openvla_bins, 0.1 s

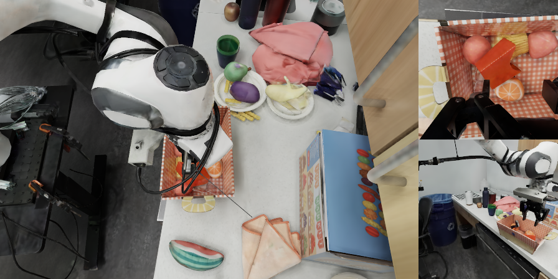R -41 41 661, -2 38 92, 3 -92 38, 65. Camera 749, 2 -46 -89

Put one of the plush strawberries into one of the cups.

127 123 131 128 127 127 190
